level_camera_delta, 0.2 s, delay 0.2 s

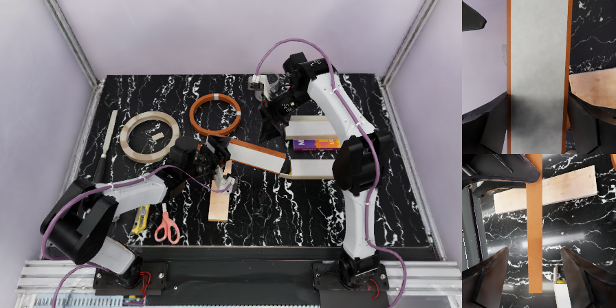R 75 753 532, -76 63 -14, 16 40 90, 63. L -30 812 513, 78 39 49, -20 90 -39, 65. Camera 949, -1 85 52, 100 2 0

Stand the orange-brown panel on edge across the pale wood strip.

R492539485499501502499 L500501500500500500459
